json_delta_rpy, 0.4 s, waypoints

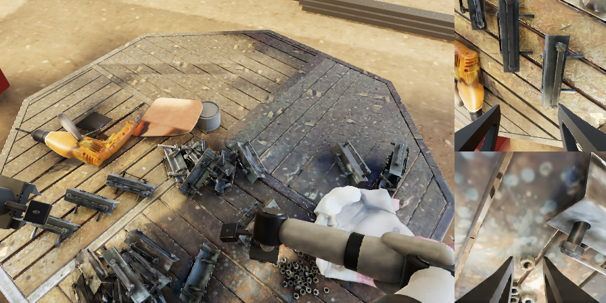R 381 -125 14, 0 0 -100, 98 -21 0, 27. L 445 420 172, 43 -15 -89, -85 28 -45, 53. Camera 6 -22 879, 64 -2 -77, -3 -100 0

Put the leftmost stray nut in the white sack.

{"right": {"position": {"x": 0.2, "y": 0.0, "z": 0.2}, "rotation": {"roll": 0.0, "pitch": 0.0, "yaw": 0.1}, "grip": 0.00}, "left": {"position": {"x": -0.3, "y": 0.1, "z": -0.2}, "grip": 0.60}}
